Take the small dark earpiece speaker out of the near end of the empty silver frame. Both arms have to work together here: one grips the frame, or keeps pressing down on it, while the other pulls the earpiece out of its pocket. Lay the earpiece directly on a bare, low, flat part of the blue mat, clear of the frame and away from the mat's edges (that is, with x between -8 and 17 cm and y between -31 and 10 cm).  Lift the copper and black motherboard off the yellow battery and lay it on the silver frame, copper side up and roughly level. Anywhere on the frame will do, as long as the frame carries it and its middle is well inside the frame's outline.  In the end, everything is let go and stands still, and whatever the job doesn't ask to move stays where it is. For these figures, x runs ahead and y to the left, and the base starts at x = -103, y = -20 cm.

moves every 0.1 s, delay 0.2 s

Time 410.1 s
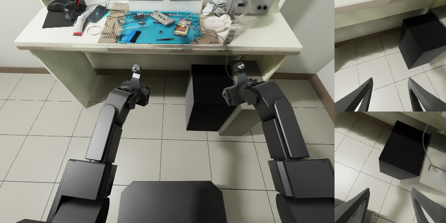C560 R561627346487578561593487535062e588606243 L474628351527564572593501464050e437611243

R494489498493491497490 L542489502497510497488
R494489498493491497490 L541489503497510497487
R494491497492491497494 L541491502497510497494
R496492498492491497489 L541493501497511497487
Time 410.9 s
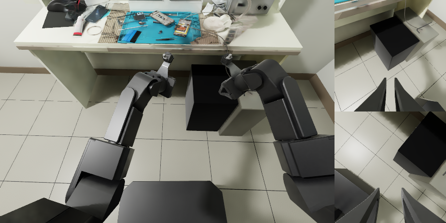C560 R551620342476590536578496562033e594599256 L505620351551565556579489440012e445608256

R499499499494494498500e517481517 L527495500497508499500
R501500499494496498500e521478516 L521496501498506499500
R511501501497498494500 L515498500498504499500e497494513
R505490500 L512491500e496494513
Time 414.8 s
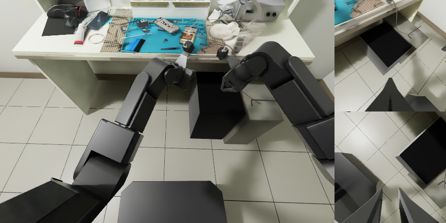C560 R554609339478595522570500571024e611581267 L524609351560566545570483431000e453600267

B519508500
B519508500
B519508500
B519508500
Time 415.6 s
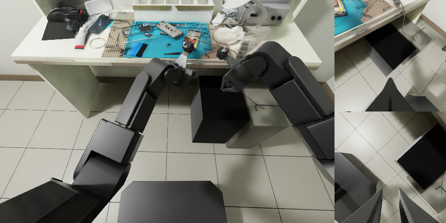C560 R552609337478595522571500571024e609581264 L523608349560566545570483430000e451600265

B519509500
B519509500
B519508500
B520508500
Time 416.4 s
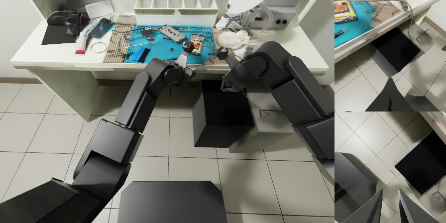C560 R553607337478595522571500571024e609579264 L523606349561566545570483430000e452598265

B519509500
B519509500
B519509500
B519508500
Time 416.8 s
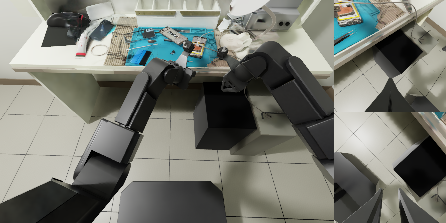C560 R555610339478595522570500572024e613582267 L525609351560566546571483431000e455601266

B519508500
B519508500
B519508500
B519508500
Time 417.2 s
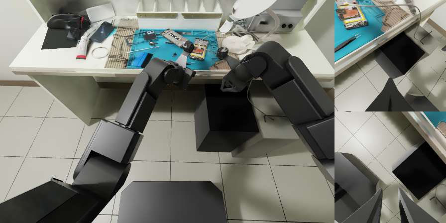C560 R553608338478595522571500571024e610580265 L523608350560566545570483431000e452599266

B519508500
B519508500
B519509500
B519509500
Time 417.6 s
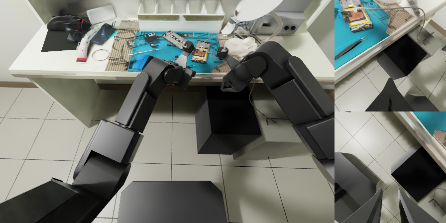C560 R553608338478595522571500571024e609580265 L523607349560566545570483430000e452599266

B519509500
B520508500
B520508500
B520508500
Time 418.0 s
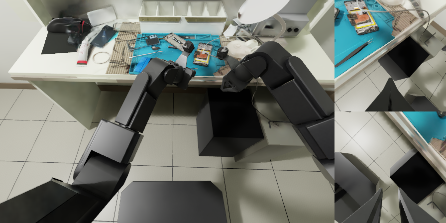C561 R550611340478595522571500571024e607583267 L520610352560566545570483430000e449602268

B519508500
B519508500
B519508500
B519508500
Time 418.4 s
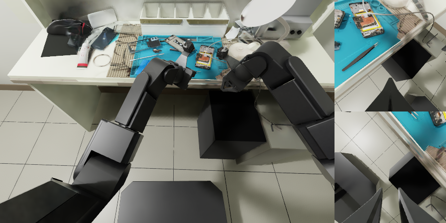C560 R552610339478595522570500571024e609582266 L522609350560566545570483431000e451600266

B519509500
B519509500
B519509500
B519508500
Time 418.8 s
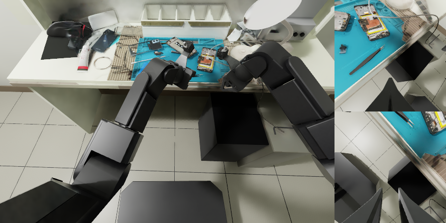C560 R551608340478595522571500570024e607580266 L522608352561566544569483430000e450599269

B519508500
B519508500
B519508500
B519508500
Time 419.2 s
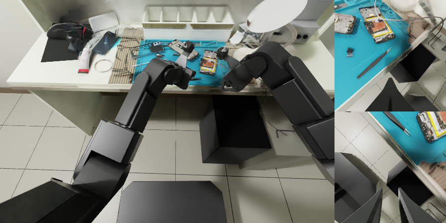C560 R549608337478595522570500571024e606580265 L519607349560566546570483431000e448599264

B519508500
B519509500
B520509500
B520509500
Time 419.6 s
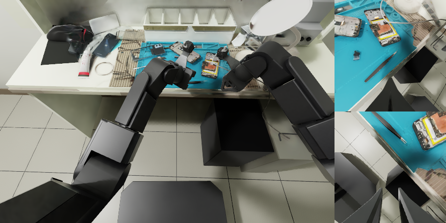C560 R551610337478595522571500570024e608582264 L522609349561566545569483430000e450601266

B520508500
B519508500
B519508500
B519508500
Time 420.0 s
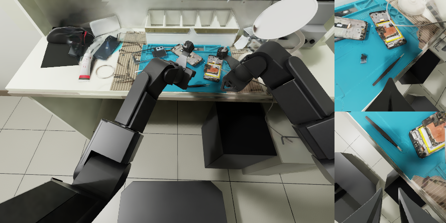C560 R552608338478595522571500570024e608580264 L523607350561566545569483430000e451599266

B519508500
B519508500
B519509500
B519509500
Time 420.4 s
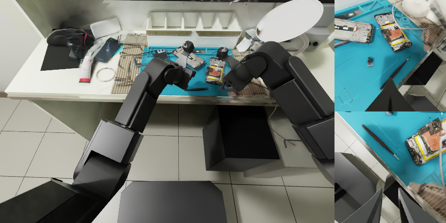C560 R553608339478595522571500571024e610580266 L524607351560566545570483430000e452599267

B519509500
B519508500
B519508500
B519508500
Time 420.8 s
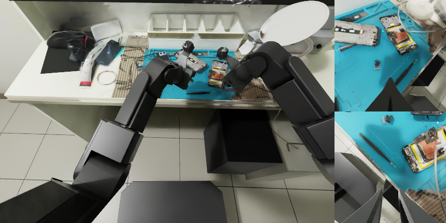C561 R550608336478595522570500571024e607580264 L520608348560566546570483431000e449599263

B519508500
B519508500
B519508500
B520508500
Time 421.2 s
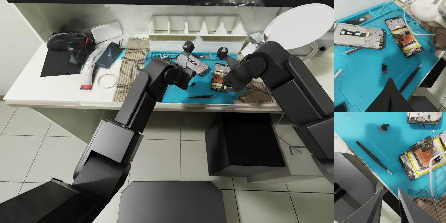C560 R552608338478595522570500572024e610580266 L522607349560566546571483431000e452599265

B520509500
B520509500
B519509500
B519508500
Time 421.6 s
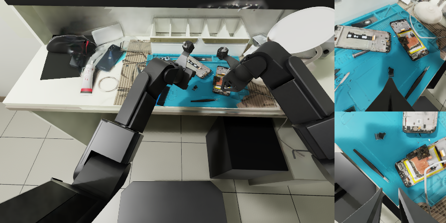C560 R553610344478595522570500571024e609582271 L523609356560566545570483431000e452601271

B519508500
B519508500
B519508500
B519508500
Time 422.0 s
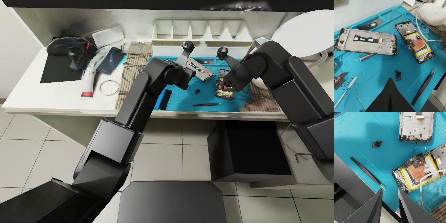C560 R552609339478595522570500571024e609581266 L522608350560566545570483431000e451600266

B519508500
B519508500
B519509500
B519509500
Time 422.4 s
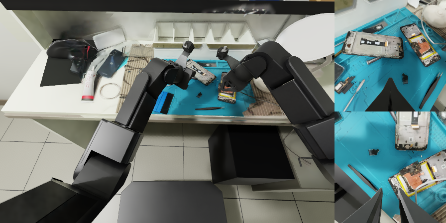C560 R553610339478595522570500571024e610582266 L523609351560566545570483431000e453601266

B519509500
B519508500
B519508500
B519508500
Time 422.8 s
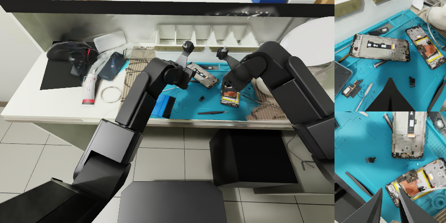C560 R551609336477595521569500572024e609581264 L521608347560566546571483432000e451600262

B519508500
B520508500
B520508500
B520509500
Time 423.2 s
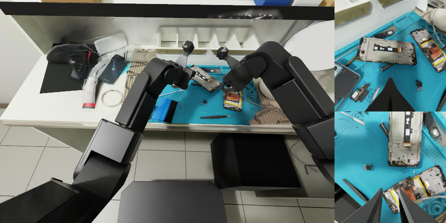C560 R553605337478595522571500571024e610577264 L524605349561566545570483430000e452596265

B519509500
B519509500
B519508500
B514506500
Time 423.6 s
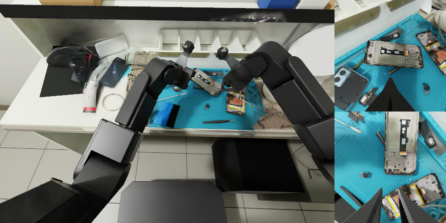C560 R551608338478595522570500572024e608580266 L521608349560566546571483431000e450599265

B510504500
B506503500
hold
hold
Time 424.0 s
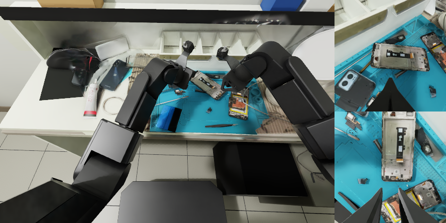C560 R554605333478595522571500571024e610577260 L524604344560566545570483430000e453596261

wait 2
R500505502497500497500 L504505508501500500500
R499509504494500495500 L509510516502500499500
R499514507491500491500 L512520524501500499500
R505519508488501487500e507460538 L517526524500501498500e503487523
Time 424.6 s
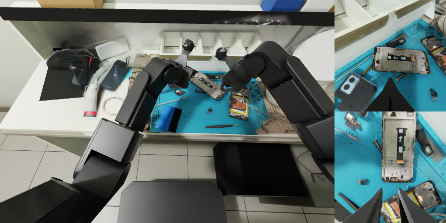C560 R556614338479596520570501571024e614584267 L528612352561563547570484430000e456604267

R508515505492501490500e507466527 L513521513e501490517
R511513506494501491500 L508519507498501501500
R508517502491502492500 L506518510500500499500
R503517503492502494500e495480521 L506520507
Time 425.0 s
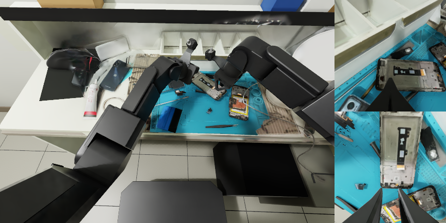C560 R555618341491599510570499571024e614572279 L533616360564559549569485429000e457599274

R500509505496501495500e496481518 L505519503
R503509503498500496500 L506518498e498497505
R503513500 L505517496e497497505
R502514499e500490506 L501516495
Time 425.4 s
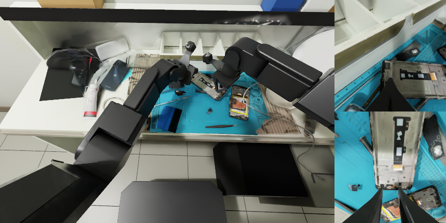C560 R556622342499600502571499570024e613566285 L534621363564558550569484429000e457598276

R500514498e500487508 L494518497
R505507500 L493519496
R508502502 L492520495
R509503501e504486505 L492519494
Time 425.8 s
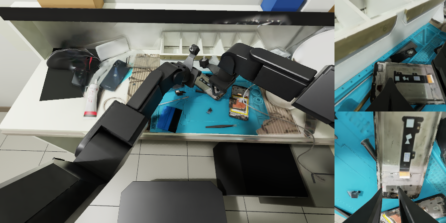C560 R554626341498600501570500571024e613563288 L537623362566557549568484428000e457597277

R508503501e504482507 L492521493498499502500
R510500502 L493522492498500502500e491501498
R502501501 L492522492497500502500e490500499
R499503499 L490519495497500503500
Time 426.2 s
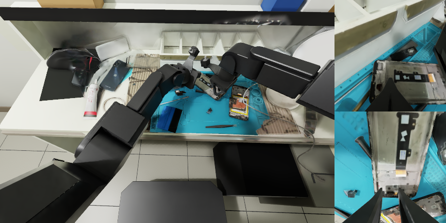C560 R556626341500600501571500571024e613559289 L537625362566556550568484428000e457598277

R499502499e500491505 L492513498498499502500
R499502498e500491505 L493512498
R503499501 L493512498
R501498502 L493512498
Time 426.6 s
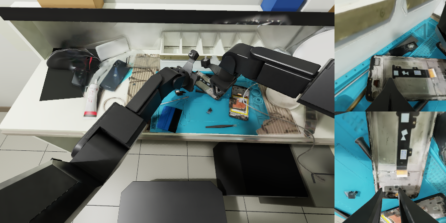C560 R556627341499600500571501570024e613558290 L537627361566557549568485428000e456597277

L493512498
L493511498
L493511498
R500502498 L494511498
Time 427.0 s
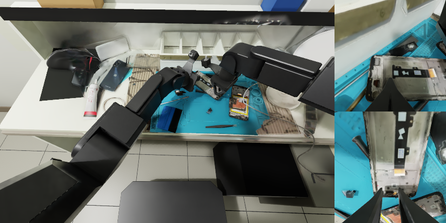C560 R556626342500600501571500570024e613557290 L537627361566557549568485428000e455597277

L494511498
L494510498
L494510498
L494511498
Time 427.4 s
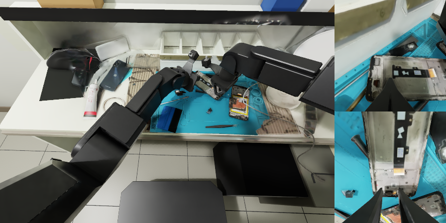C560 R556626341500600500571500570024e613557291 L537627361566557549568485428000e455597277

L494510498
L494511498
L494511498
R500502499 L494510498
R501504498500499500500 L494510498
R502505496 L494510498
R502506495e501492503 L494510498
R500507495e501490504 L494511498
R501504496 L494511498
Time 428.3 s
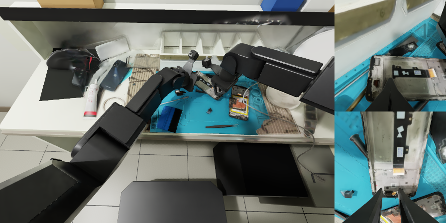C560 R557627341499600500572501570024e614556291 L537627361566557549568485428000e455597277

R500504495 L494511498
R500504496 L494510498
R500504496 L495510498
R500504496 L494510498
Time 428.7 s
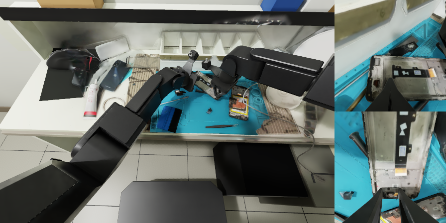C560 R557628341499600501571499570024e614554292 L537627361566557549568485428000e455597277

R500504496 L494510498
R500504496 L495510498
R500504496 L494510498
R500504496 L495510498
R500504497 L494510498
R500503497 L494510498
R500503497 L494510498
R500503497 L494510498
R501503498 L495510498
R501503499 L494510499
R501503499 L494510498
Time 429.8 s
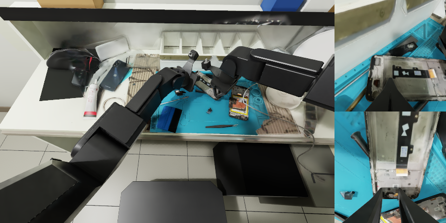C560 R556628340499600501571500571024e614554292 L537627360566557549567484428000e455597277

R501503499 L494510499
R501502499 L494510498
R501502499 L494510499
R501503499 L494510499
R501502499 L494510499
R500502499 L494510498
R501502499 L494510498
R500502499 L494510499
R500502499500500500495 L494510499
R500502499500500500495 L494510499
R501502499499500500492 L494510499
R502502500499500500492 L494510499
R502502501500501500492 L494510499
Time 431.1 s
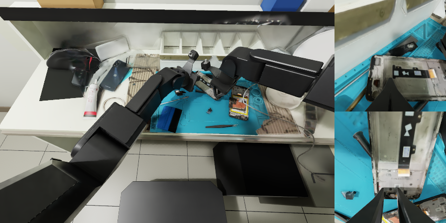C560 R556628340499600501570500571019e614554291 L537627360566557549567484428000e455597277

R503502501500501500494 L494510499
R503502501500501500495 L494510499
R502502501500501500495 L494510499
R502502501500501500495 L494510499
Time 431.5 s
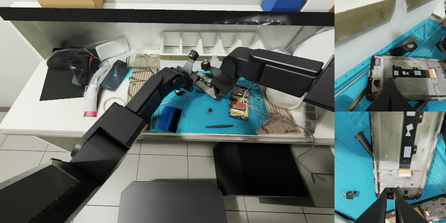C560 R556628340499600501570500571010e614554291 L537627360566557549567484428000e455597277

R502502501500501500495 L494510499
R502502501500501500495 L494510499
R502500503500501500506 L494510499
R502498505 L494510499
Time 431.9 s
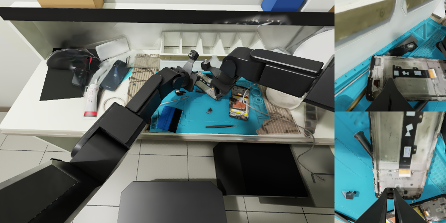C560 R556628340499600501570500571009e614554291 L537627360566557549567484428000e455597277

R502495507 L494510499
R501493509e497487508 L494510499
R501490510e497483510 L494510499
R502487511 L494510499
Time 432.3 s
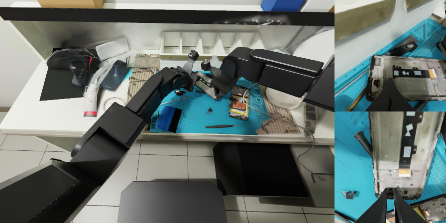C560 R556628340498600500570501571009e614554292 L537627360566557549567484428000e455597277

R501483511 L494510499
R500479510 L494510499
R500481510 L494510499
R497482512504500501500e500485505 L494510499
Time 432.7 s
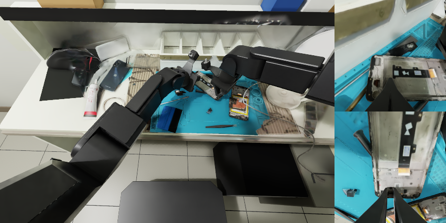C560 R557627339500600498571502571009e613551293 L537627360566557549567484428000e455597277

R495484512503500501500e499487506 L494510499
R496484512504499501500 L494510499
R494485512504499502500 L494510499
R495485511503499502500 L494510499
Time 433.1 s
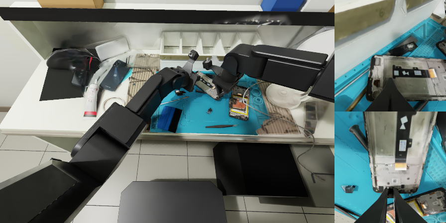C560 R558627339501600497571501570009e614549294 L537627360566557549567484428000e455597277

R495487510503500502500 L494510499
R496492506 L494510499
R497497502 L494510499
R498499501 L494510499
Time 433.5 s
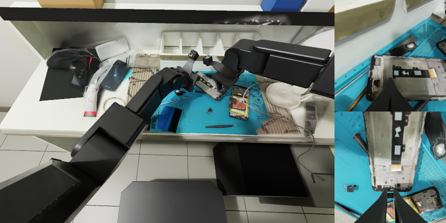C560 R557624342500600500571500570009e614547294 L537627360566557549567484428000e455597277

R499499501 L494510499
R499499501 L494510499
L494510499
L494510499
L494510499
L494510499
R500500497 L496506501
R500500495 L498502503
R501500492 L500498505
R504501491e504492499 L504494505
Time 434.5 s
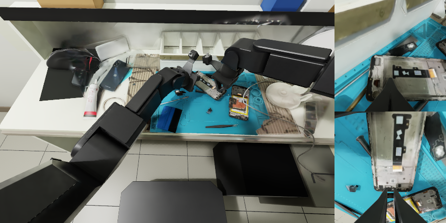C560 R556623341499600500571500571009e614547294 L537627361566557549567484428000e455597277

R505502490e504491500 L506488505
R507502490500499497500 L508482504
R505503490 L508474502
R505504489 L508465501502500497500e497496505
